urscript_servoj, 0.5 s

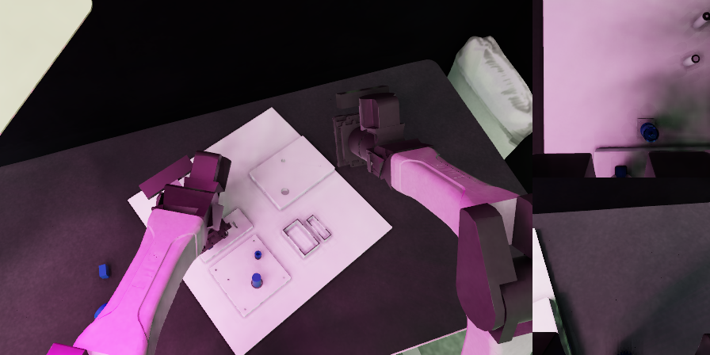R joints -6 120 80 -5 -1 0, 518 -300 24, 71 -6 -70, -9 -100 -1, 37. L joints -29 128 104 -52 -16 -47, 413 36 30, 35 12 -93, 34 -94 1, 7. Camera 144 8 757, 45 -15 -88, -31 -95 0
servoj([-0.1010, 2.0912, 1.3945, -0.0818, -0.0095, 0.0004]) # right
rq_move(128) # right
servoj([-0.5107, 2.2287, 1.8200, -0.8996, -0.2837, -0.8273]) # left
rq_move(231) # left

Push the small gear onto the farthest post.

servoj([-0.1010, 2.0909, 1.3945, -0.0805, -0.0098, 0.0004]) # right
rq_move(255) # right
servoj([-0.5104, 2.2194, 1.8645, -0.9529, -0.2835, -0.8269]) # left
rq_move(179) # left
